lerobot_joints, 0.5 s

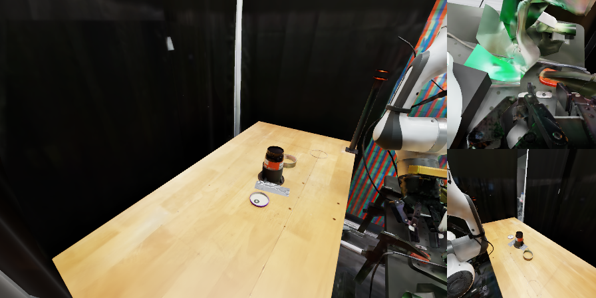R joints -31 18 15 -170 57 137 -5, 135 94 22, -28 74 -61, 94 34 -2, 37. Camera 350 662 470, 56 -66 -49, -77 -64 0
{"j1.pos": -31.4, "j2.pos": 18.1, "j3.pos": 15.0, "j4.pos": -169.7, "j5.pos": 57.2, "j6.pos": 137.0, "j7.pos": -5.2, "grip.pos": 42}

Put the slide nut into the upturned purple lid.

{"j1.pos": -31.8, "j2.pos": 20.9, "j3.pos": 15.4, "j4.pos": -168.8, "j5.pos": 58.9, "j6.pos": 138.5, "j7.pos": -8.6, "grip.pos": 41}
